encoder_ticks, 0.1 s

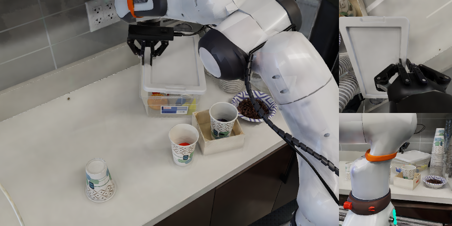R joints 16 45 -20 -77 20 117 21, 729 50 156, -4 8 -100, 49 87 5, 20. Camera -212 526 1021, 59 -35 -73, -51 -86 0
2228,2561,1823,1171,2277,3385,2289,20

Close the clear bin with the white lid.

2232,2558,1823,1165,2276,3388,2293,0
